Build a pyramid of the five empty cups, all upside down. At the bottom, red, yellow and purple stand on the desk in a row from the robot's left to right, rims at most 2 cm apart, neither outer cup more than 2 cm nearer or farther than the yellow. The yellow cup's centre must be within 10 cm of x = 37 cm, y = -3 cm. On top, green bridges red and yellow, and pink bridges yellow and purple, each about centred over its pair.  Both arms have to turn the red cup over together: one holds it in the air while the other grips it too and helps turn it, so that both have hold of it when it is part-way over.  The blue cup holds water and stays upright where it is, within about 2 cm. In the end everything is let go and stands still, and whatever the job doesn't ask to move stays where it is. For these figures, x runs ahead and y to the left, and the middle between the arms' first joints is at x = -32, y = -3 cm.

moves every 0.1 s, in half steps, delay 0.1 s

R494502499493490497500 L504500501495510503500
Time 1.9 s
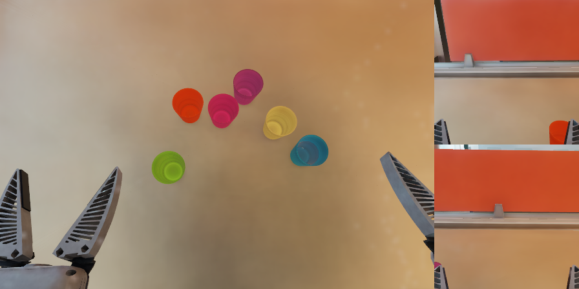C576 R581581272499533594600497502119e569537107 L454587261496535594600501504119e455532100

R487502498487480495500 L510500500487520505500
R477500498480466490500 L523496502479534506500
R469500498473454485500 L529494504473544509500
R463498499470450484500 L532492508472550512500
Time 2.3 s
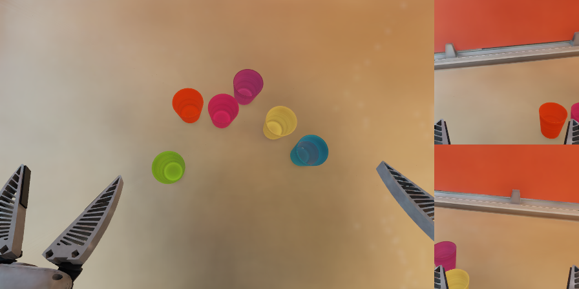C576 R578583271482548586597493524119e583548117 L455588259513549586598505482119e443537107

R462492502473448485500 L533488510474552511500
R464490505473448485500e703572708 L531484512474552513500e322548667
R471492508474448483500e703506714 L525486513472550514500e318486678
R483494507475450478500 L517490511475548515500
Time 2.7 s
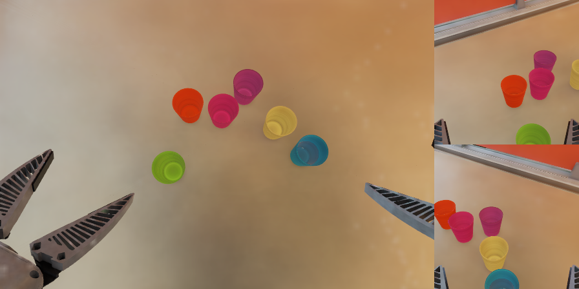C576 R568585268459567562581494559119e615561147 L462587258537567564585503448119e416545131

R485496507476454480500 L510490510477546517500
R493496507482466483500 L509494506480534512500e414384601
R495498503485476489500e565414568 L505496505486524509500e447396570
R496500501493488495500e537444529 L499500504493512507500
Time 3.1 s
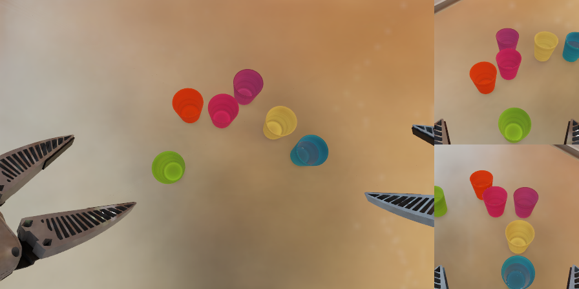C576 R564585268453578540563498578119e637550171 L463585260545578544570500429119e396530153

R505500505 L502502498496506503500
L504502497
R503498504
R501498504
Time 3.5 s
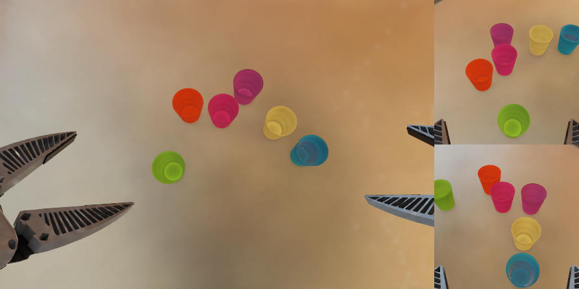C576 R565585268453579539561498579119e640545174 L463586259545579542568500427119e394525157

R501498504
hold
L517512515502496500500
L533524532502492500500
L557534558505488497500
L567542580508484498500e502542591
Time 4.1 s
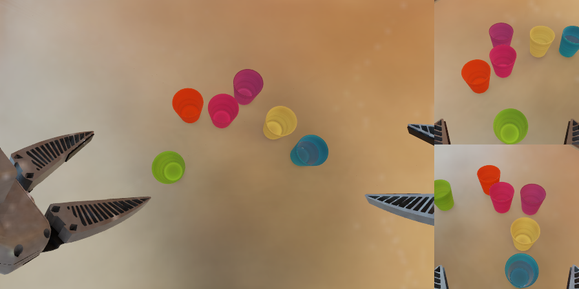C576 R565585268453579539562497579119e640545174 L471593264544579544571499430119e394530165

L574544591510482498493e505532603
L578546601512480498493
L582546604512478498493e518532617
L583534606511480496500e531540614
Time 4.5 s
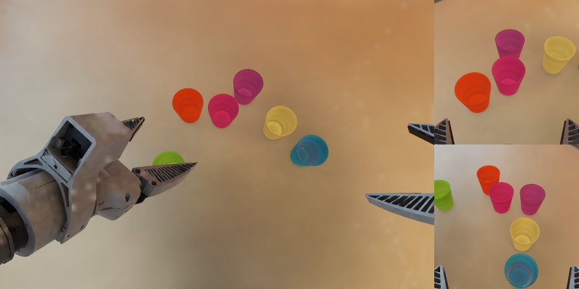C576 R565585268453579539562497579119e640545174 L488608278539577551580500439110e398540184

L575530607511480496495
L580530604511480496500
L589536598509480494495e581578579
L592540593509482492500e588568572
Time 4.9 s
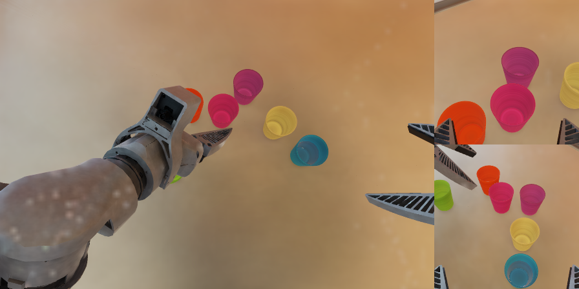C576 R565585268453579539562497579119e640545174 L504619295533574559587501451104e410553201

L582538594509482494500
L583540579507484494500
L566528562505488495500
L548518545504490497500
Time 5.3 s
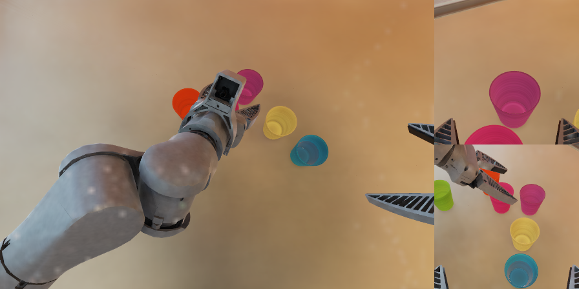C576 R565585268453579539562497579119e640545174 L519629310528571565592500460102e424563211

L524504526504494497500e534518507
L511496512e516510499
hold
hold
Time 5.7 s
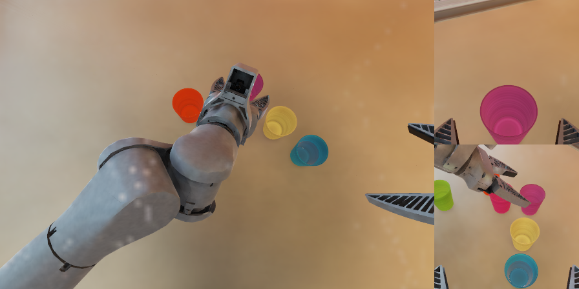C576 R565585268453579539562497579119e640545174 L522629313527569567593500463102e430566213

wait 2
L507514515
L512530528
L517538543500500500495
Re514470491 L519540551500500500495
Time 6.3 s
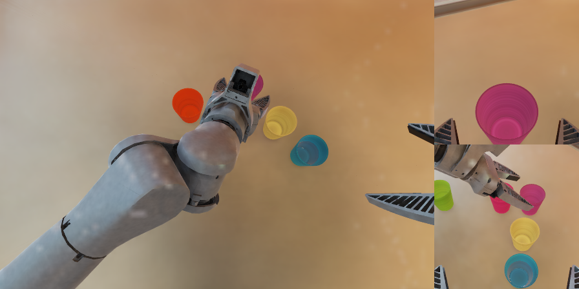C576 R565585268453579539562497579119e641544173 L524636317527570566593500462100e432566215

Re518462488 L517528542502500500495
R503508495 L510514531
L506504517500500500490
L502498510500500500490
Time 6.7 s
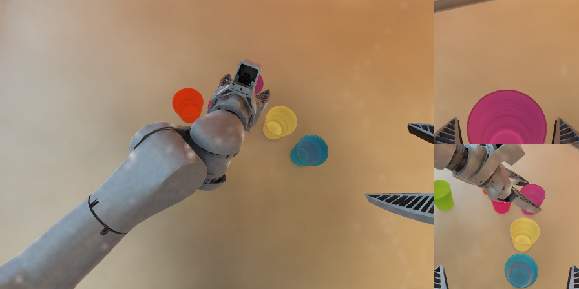C576 R565585268453579539561497579119e642541172 L526641323527570567593500463090e436565219

L503496504500500500490
L502498500500500500490
L500498500500500500490
L500498500500500500490
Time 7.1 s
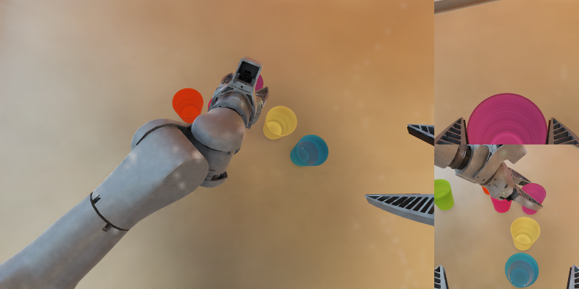C576 R565585268453579539561497579119e642540172 L526640323527570567593500463082e436565220

L500498500500500500495
L500498500500500500495
R490500510494506511500 L498472498497496486495
R478502523488512521500 L495444497494492473505
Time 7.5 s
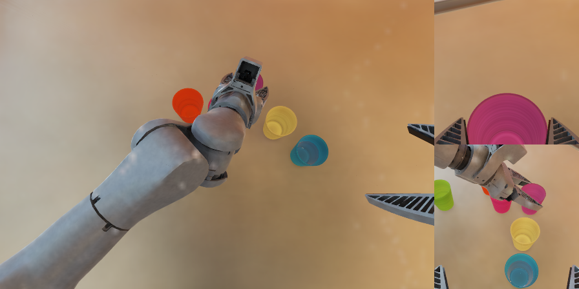C576 R564585268452579538563501578119e642540173 L526637324528569567593497464082e434565218

R466504544483522536495e503496514 L490418492489488455500
R461502557479530545495e504494509 L489402486487486444500e462518432
R459514557473532550490 L483408485486484440500e468524423
R459510557475532550493 L490430471483486438500
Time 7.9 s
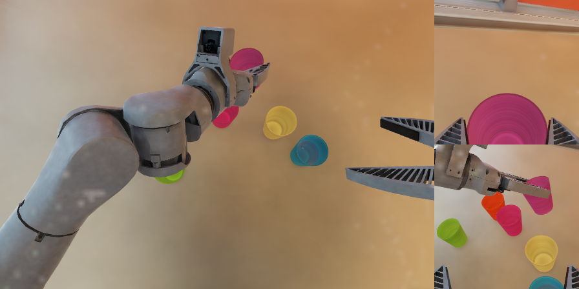C576 R555587277436567536570533563110e642542175 L523616324546560565588460475082e428566208

R458502564477534549492 L483442477483484438500
R458502564475532550495 L476450480483482438500
R458502566475532550492 L471462479483482436500
R459502568477534549495 L470472482483482436500
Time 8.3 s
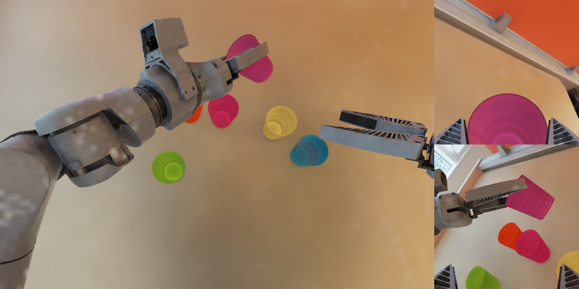C576 R546588288423549541563568538099e638549176 L519602321562542566563423489082e425570194

R456500566478534551492 L468478482483482438500
R456500564478532551495 L468476482483482438500
R456500564478532551493e446566497 L470476482483482438500
R454498564476532552495 L471476486484484440500
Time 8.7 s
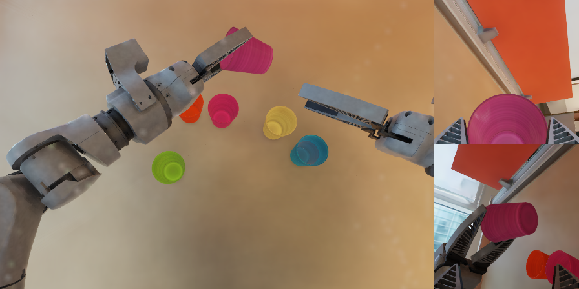C576 R538590300420529553540591511089e629560175 L513593318568520571524403504082e427574182

R455500560477532549493 L475484489487486456500
R457500558479530549500 L480492492492490469500e528516468
R464498542483522538500 L491496496496494482500
R474498532487516527500 L501502496498498492500
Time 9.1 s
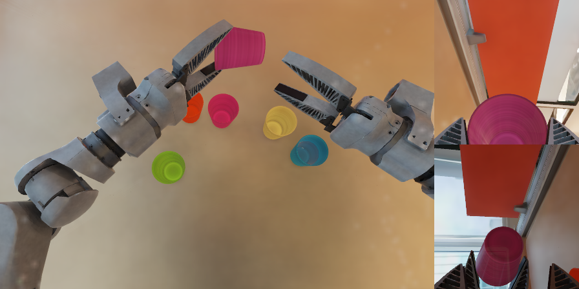C576 R530591311425513565510599491082e617571173 L509590317566508574501401511082e431576175

R485496515493508516500
R491498504497502507500
R494498501
R494500499
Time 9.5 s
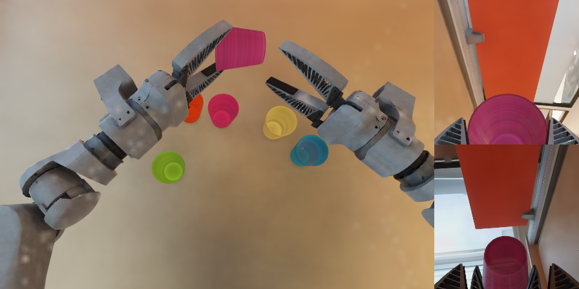C576 R529591313427510567503599488082e613574172 L509590317566508575500401511082e432577175

R493500497
R493500497
R496500499
hold
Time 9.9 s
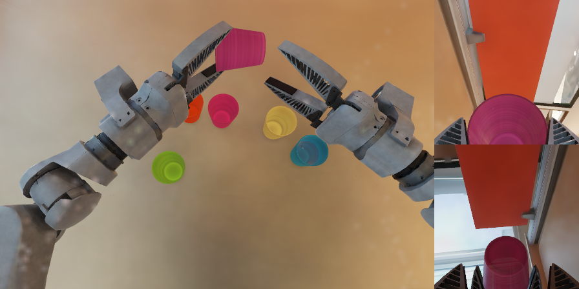C576 R529591313427510567503599488082e612574173 L509590317566508575500401511082e432577175

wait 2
R484500513
R469502527
R458500545502500498495
R453500552502502500495
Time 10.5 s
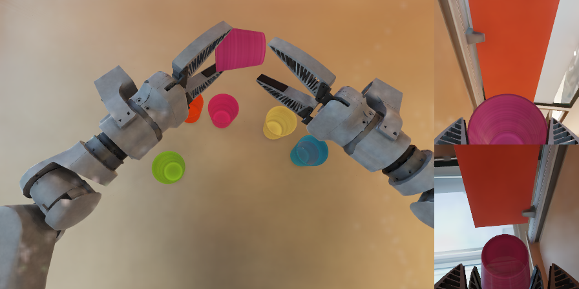C576 R523592316426511566503599487080e609576177 L509590317566508575499401511082e432577175

R464496544502502500495
R478496531
R491498518502500500495
R500502508500500500490
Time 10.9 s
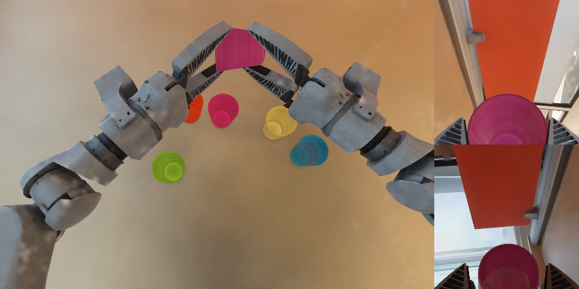C576 R517592323426510567502599488073e605578182 L509590317566508575499401511082e432577175

R500502502500500498490
R500502498500500498490
R500498498500500500490
R500498500500500500490
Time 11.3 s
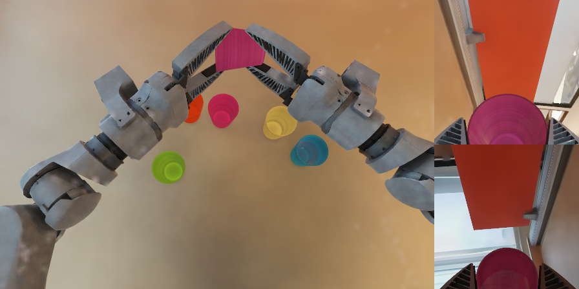C576 R517592323426510567503599488062e604578183 L509590317566508575499401511082e432577175

R500500500500500500490
R500500500500500500495
R500498500500500500495
R500500500500500500495 L500500500498500500518
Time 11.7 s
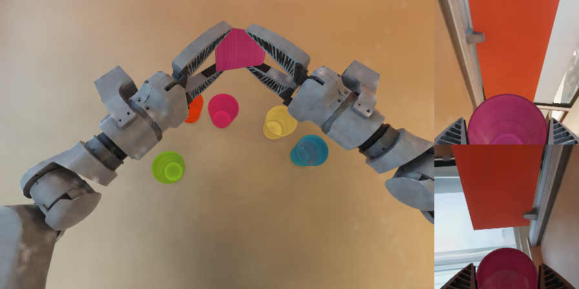C576 R517592323426510567503599488062e604578183 L509590317566508575499401511082e432577175

R500500500500500500505 L500500500498500500518
L498498500500500500512
L498498500
hold
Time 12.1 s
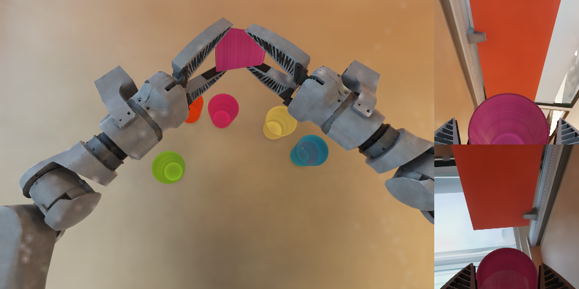C576 R517592323426510567503599488062e604578184 L509590317566508575500401511098e431577173

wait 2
R502506522503498493500 L477498476
R503514546505496487500 L456494452
R510532551513490463500 L462498442500502500495
R517542543518486445500 L475502448500502500495
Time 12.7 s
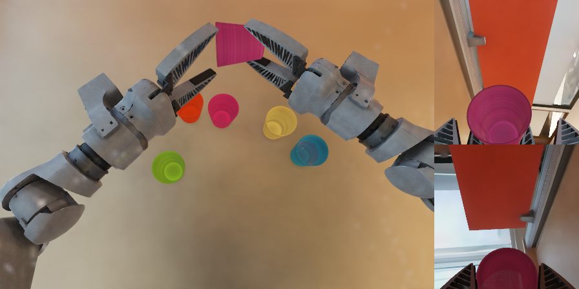C576 R518596329426516565515599492062e606577191 L502589310566508575500401511097e429575169

R524542540520484439500 L490502469500502500490
R524542540520482439500 L502500487500502500492
R527542542521482441500 L504496497500502500495
R527540543523484440500e505476564 L504496497
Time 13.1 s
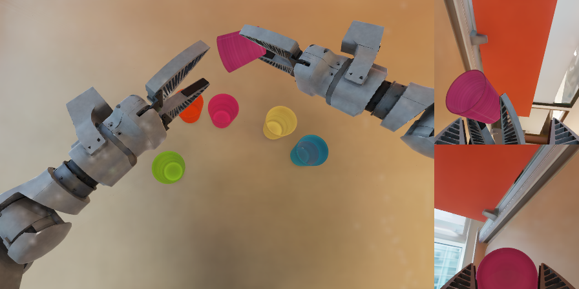C576 R521605335430539560554583510062e610572204 L500589307566508575500401511085e427574165

R527540543522484438500e498478560 L504498497
R522540538521484441500
R523538542521484441500
R527538543521484441500
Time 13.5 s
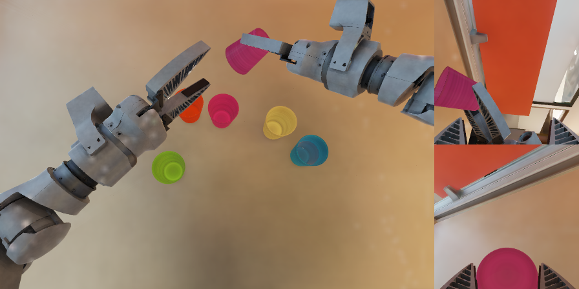C576 R525616342444558559582551528062e609568215 L500589306566508574500401511085e427574165

R527542543521484441500
R523550542521484441500
R517574535518486447500
R512594528518488456500
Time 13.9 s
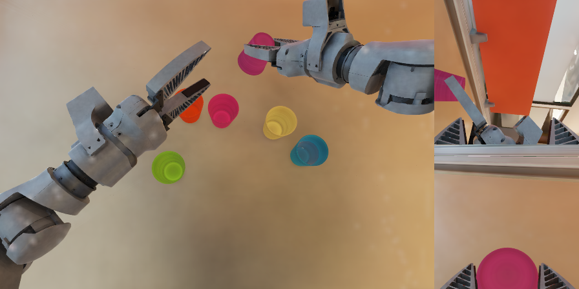C576 R529629348464569562590509542062e605565223 L500589306566508574500401511085e427574165

R506572517509494476500
R498540511503498493500e473514497
R502514510e485510497
R500510498
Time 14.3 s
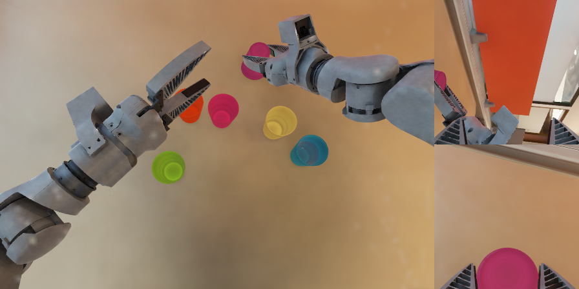C576 R529640350469570564589498545062e601566224 L500589306566508574500401511085e427574165

R502504500
R502502502
R504502501
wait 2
R502500502500500500514
R502500502500500500511
